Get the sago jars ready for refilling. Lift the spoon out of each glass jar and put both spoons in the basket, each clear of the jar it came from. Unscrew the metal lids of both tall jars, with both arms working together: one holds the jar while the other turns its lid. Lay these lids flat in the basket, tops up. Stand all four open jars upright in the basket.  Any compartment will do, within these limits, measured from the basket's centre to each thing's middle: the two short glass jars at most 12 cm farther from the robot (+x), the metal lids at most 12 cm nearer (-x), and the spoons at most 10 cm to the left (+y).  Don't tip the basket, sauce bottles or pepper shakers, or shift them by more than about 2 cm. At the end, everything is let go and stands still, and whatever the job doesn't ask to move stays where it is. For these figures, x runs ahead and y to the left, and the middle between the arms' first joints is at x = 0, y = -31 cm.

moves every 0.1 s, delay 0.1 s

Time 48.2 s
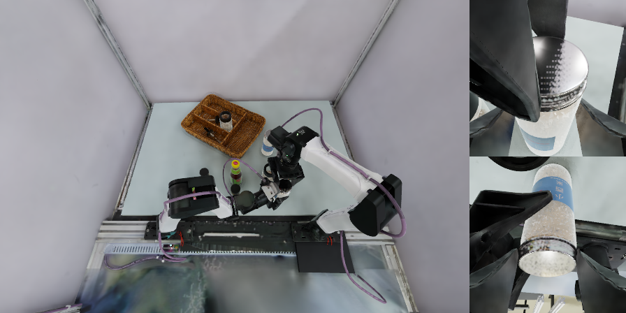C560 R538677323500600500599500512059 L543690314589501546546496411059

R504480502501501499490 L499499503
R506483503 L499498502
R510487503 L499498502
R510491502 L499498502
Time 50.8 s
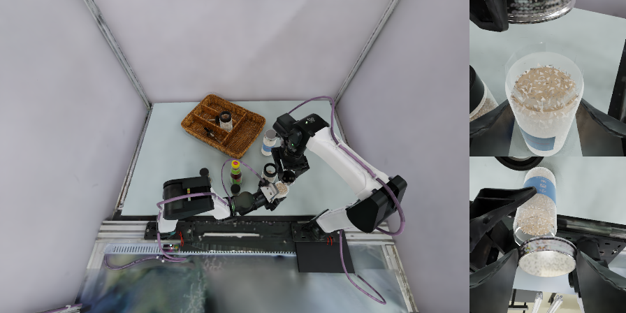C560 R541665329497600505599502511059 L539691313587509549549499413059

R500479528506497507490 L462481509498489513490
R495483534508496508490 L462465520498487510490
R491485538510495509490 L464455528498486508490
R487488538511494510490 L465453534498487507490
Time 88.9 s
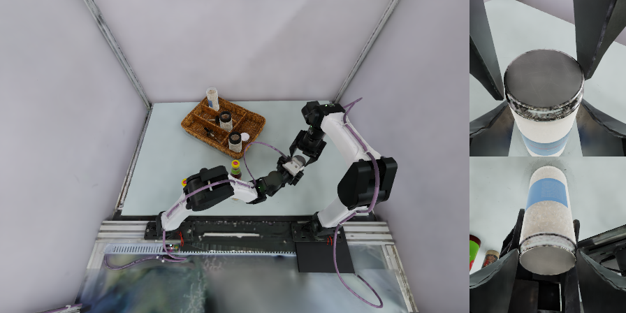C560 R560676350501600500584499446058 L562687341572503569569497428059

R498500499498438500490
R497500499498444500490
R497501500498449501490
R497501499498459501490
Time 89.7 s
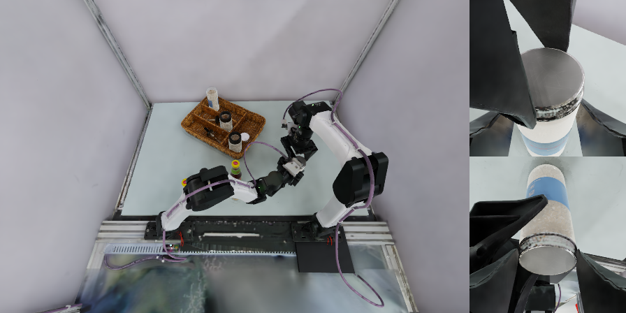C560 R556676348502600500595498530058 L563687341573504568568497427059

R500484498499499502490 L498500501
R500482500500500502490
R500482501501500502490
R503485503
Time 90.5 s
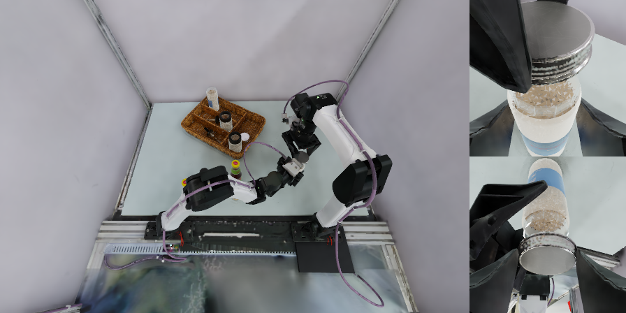C560 R556668348502600502594498533058 L562687340573503568568497427059

R502501503
R502501503
R502501504
R501501503
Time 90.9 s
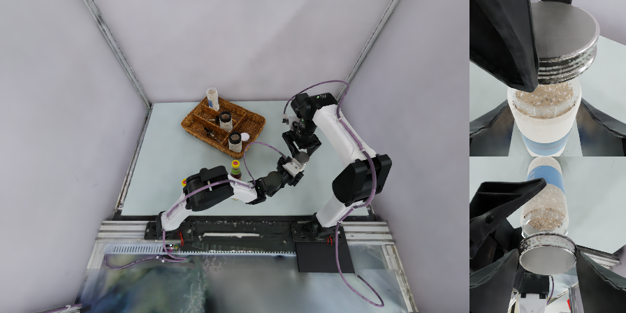C560 R557668348502600501594498533058 L562687340573503568568497427059

R499500503
R498500502
R497500501
hold
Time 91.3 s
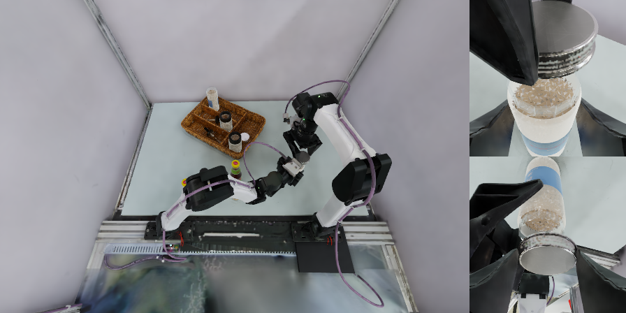C560 R557668348501600501595499532058 L562687341573503568568497427059

hold
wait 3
R502494503503499500490 L490503507499496504490
R504488506505498501490 L480505515498492508490
R505479510508496502490 L466501523498489512490
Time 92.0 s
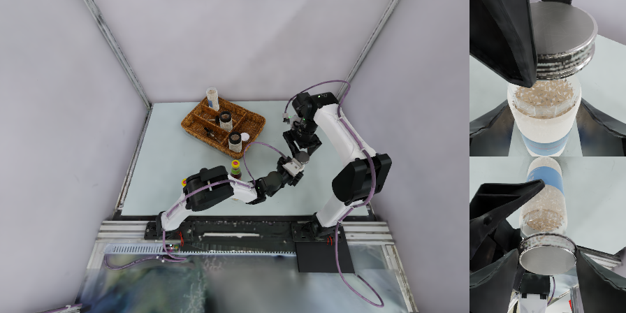C560 R557668349501600501595499532058 L562687341572504569569497428059

R506472512511495503490 L455497529499488514490
R501475521514495504490 L444490534500487514490
R497480527515495504490 L439485535500488513490
R487486532516494504490 L438480534500489512490
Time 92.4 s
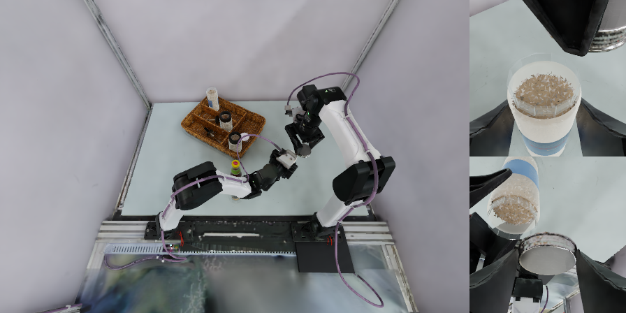C560 R558661354497599512593498536058 L549679350563508577577503436059

R479490538517493504490 L439476533501491511490
R475494545518495503490 L440471533501491510490
R473498549519498503490 L441470533502492509490
R469501553519499502490 L441469534502492508490
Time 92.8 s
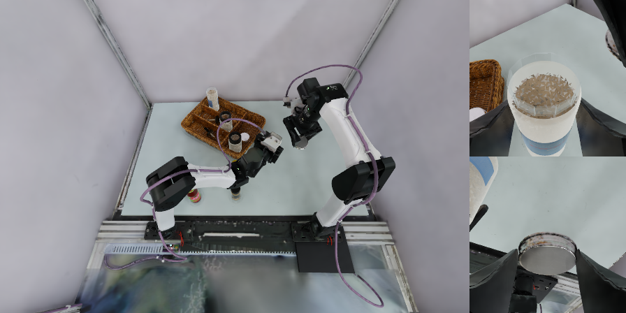C560 R553659363493596526592496540058 L532663362553505585585507447059

R468501555520500503490 L441469534502493507490
R465501557521501503490 L439479535501493507490
R463501559521502504490 L438488536499493507490
R462501559522503504490 L438499538498493505490
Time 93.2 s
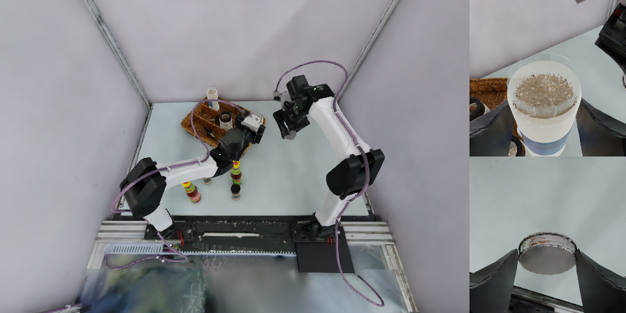C560 R544662376490592538591493542058 L511646375541498591591509459059

R460501560522503504490 L439506539498493502490
R460501560522503505490 L439516540497494501490
R459500560522503505490 L440520540497494499490
R459500560523504505490 L440526541496494498490
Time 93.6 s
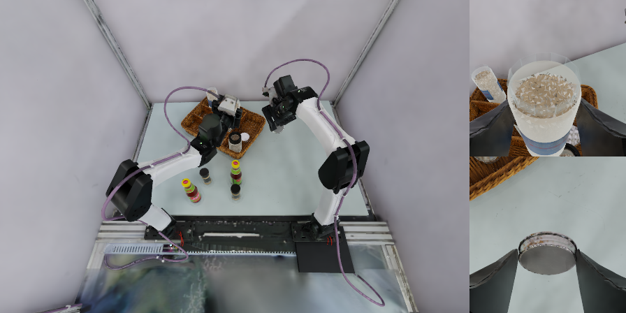C560 R534666389487586550590489541058 L489644390528498596596509472059

R459499559523504506490 L441528542496494496490
R459498557523504506490 L443521543498495494490
R459498556523504506490 L445518546499496493490
R460497554522504506490 L447525545498496494490
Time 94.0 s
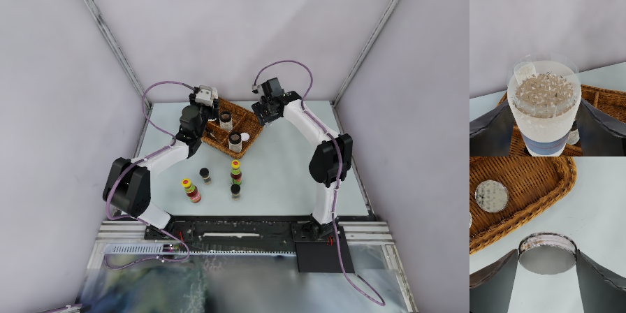C560 R524672402486578561591486539058 L466645403515496599599505485059

R461498551522504506490 L450526544498497494490
R464498547520505506490 L454524541499498493490
R467499544519505506490 L457523538499498493490
R475503537516504505490 L467529532498499494490
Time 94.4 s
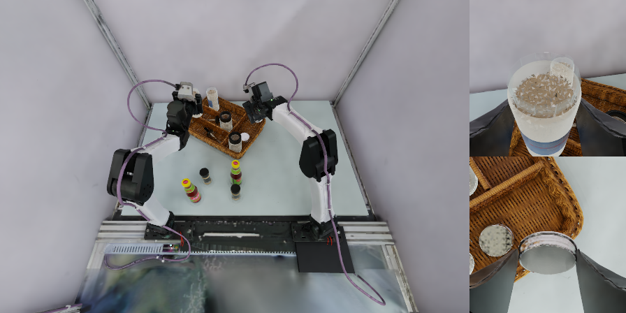C560 R515678413485570570591483537058 L447652415505498600600501495059

R483508531512504504490 L475537527496500495490
R491510521509504503490 L492540517496502496490
R496511514507504502490 L503541511496504497490
R498507510506503502490 L508533507498505498490
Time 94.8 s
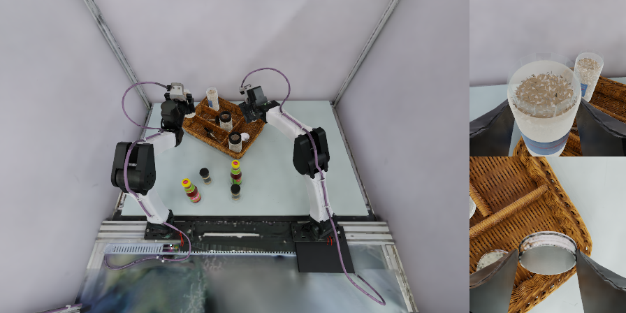C560 R512683418484566573592482536058 L440659420501501600600498499059

R498507508505503502490 L508528504499505498490
R499503507505503502490 L507526503498504498490
R498501506505503501490 L506527502497503498490
R499501505504503501490 L505527502496503498490
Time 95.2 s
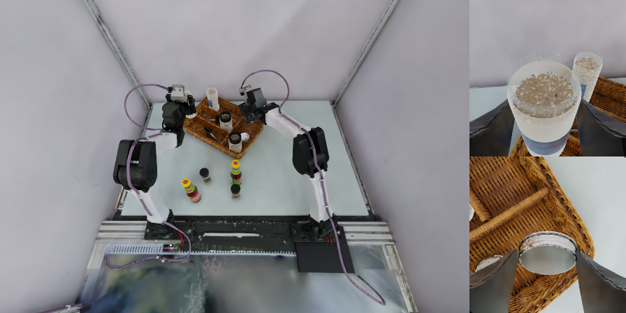C560 R512685419484565574592482535058 L440660420503498600600498497059

R499501505504503501490 L505527502495503498490
R499500505504503501490 L505528502495503499490
R499500505504503501490 L505528502495503499490
R500500504503503501490 L505527501495503499490
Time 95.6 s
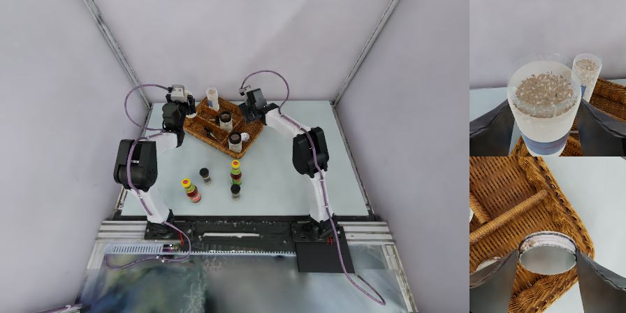C560 R512686419485564575592481534058 L441662421503499600600498496059

R499499503502502501490 L503519500496502499490
R498499501 L502506500
L500496500
R498501499 L500493501
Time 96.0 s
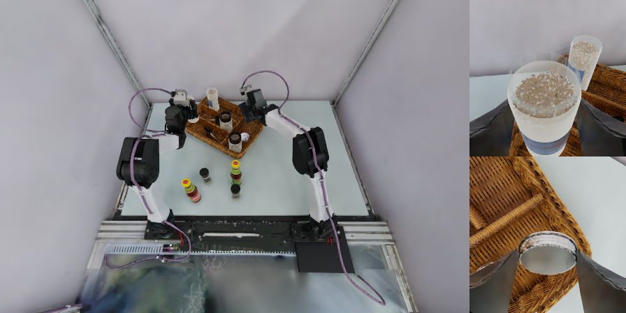C560 R513685420486562577593481532058 L442668421506504600600497495059

R498502498 L499493501
R498502498 L499494501
R498502498 L499494500
R499502498 L499494501
R500502499 L499494501
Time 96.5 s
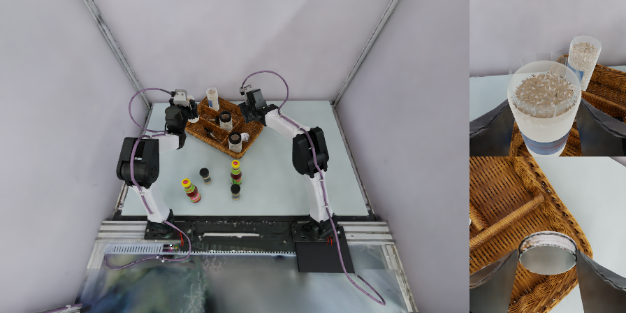C560 R512685420486562577593482532058 L442668421506503600600496494059

R501502499 L499494501
L499494500
L499495500
L499495500
L499495500
L499495500
L499495500
L499495500
L499495500
R497503497498499500490 L498497500503499500490
R494506495496499500490 L496499500505499500490
R493513495494498500490 L495506500505499500490
R493519496492498500490 L495518499504499500490
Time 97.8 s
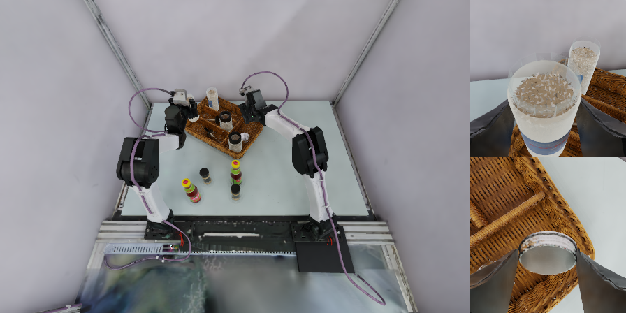C560 R512688419486564575593481533058 L441665421505498600600496494059

R495521499492499501490 L496538499
R497520502493500501490 L498557498496499500490
R499516504494500501490 L501568499492500501490
R500514506496501500490 L501567497490500501490
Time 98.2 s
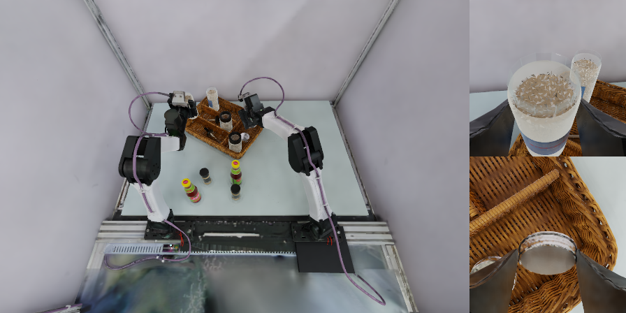C560 R512699418487572568592483536058 L441669421505493600600496495059

R500509507497501500490 L502555497492500501490
R498506506 L502544497494501500490
R499501506499501501490 L502538497495501500490
R499498506 L503541496494501501490
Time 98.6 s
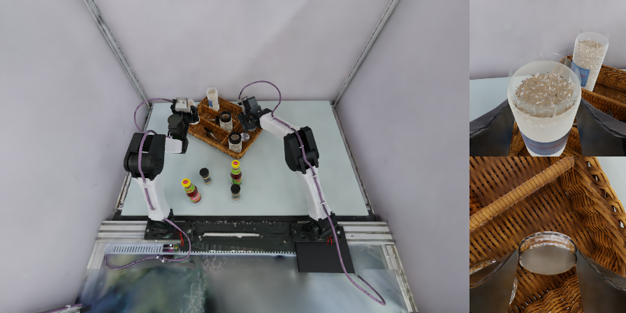C560 R511704418488575565591483536058 L441675422504494600600496495059

R499499506499501501490 L502543496493501501490
R499500505 L503545495492501501490
R499501505 L503546495490501501490
R499502505 L503547495490501501490
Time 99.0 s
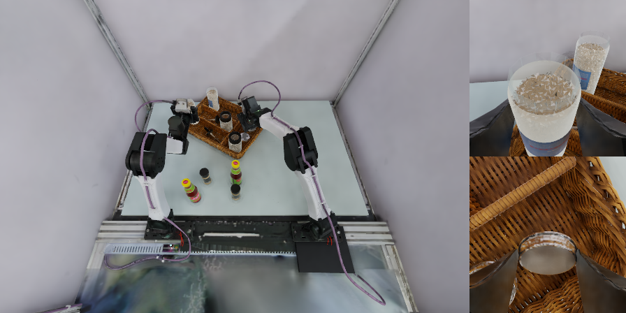C560 R511704418489576564591483537058 L440675422504491599600496495059

R499502505 L503546494489501501490
R499502505 L503543494490501501490
R499502505 L503538494491501501490
R499502505 L503535494491501500490
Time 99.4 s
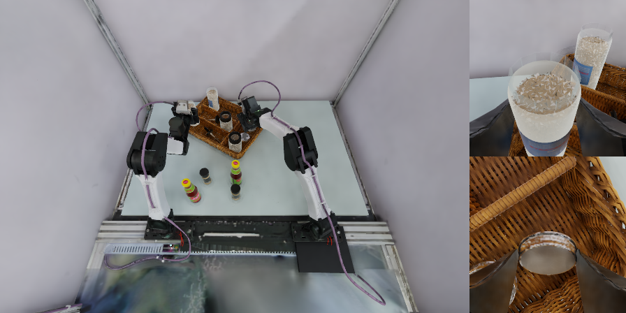C560 R511704418489576564591483537058 L440678422504493600600496496059

R499502505 L503535494491501500490
R498502504 L503533494492501500490
R497502504 L503524496494501500490
R497502504 L502512498497501500490
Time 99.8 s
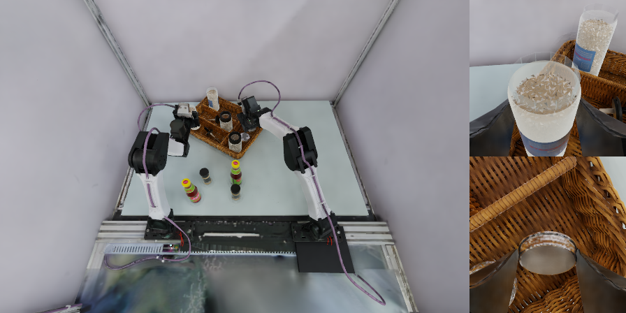C560 R511704418489576564591482537058 L440685421504499600600496496059

R498501504
R497501504 L501497500
R497501504 L502497500
R497501504 L502497500
R497501504 L501497500
R497501504 L500498501
R497501504 L501497500
R498501504 L501497500
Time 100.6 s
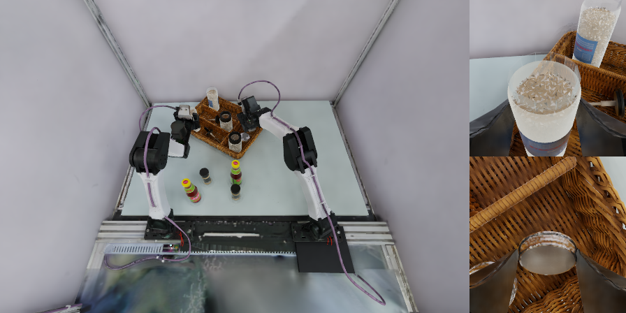C560 R511704418489576564591482537058 L440687421505500600600496495059

R497501504 L501498500
R497501504 L499498501
R497501504 L499497501
R497501504 L499498501
R498501504 L500498501
R497501504 L500498501
R497501504 L500498501
R497501504 L500498501
R497501504 L500498501
R497501504500500502514 L499498501500499500520
R498501504500500502513 L499498501500499500520
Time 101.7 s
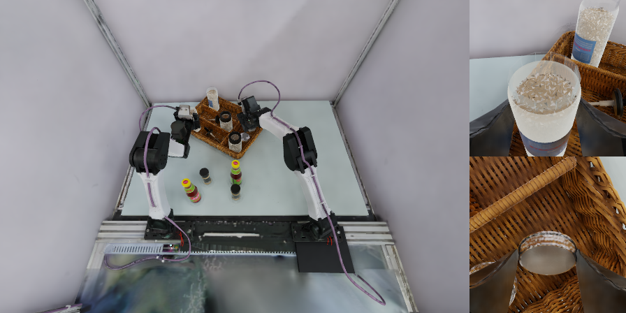C560 R511704419489576564591482537058 L441687421505500600600496495059

R497501504501500502512 L499498501500499500519
R500497502
R502494500 L499506498
R503494500 L499508498
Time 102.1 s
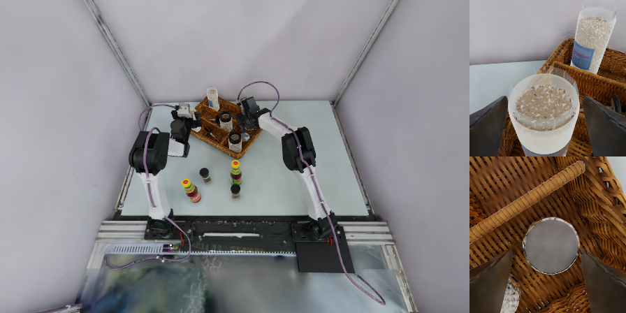C560 R510706419487576564592484537070 L441685421505498600600496495078

R503494500 L499508498
R501486503502501501500 L500498499499500500500
R500477505504501501500 L500487500501500500500
R501475494501501500500 L500481501500500500500
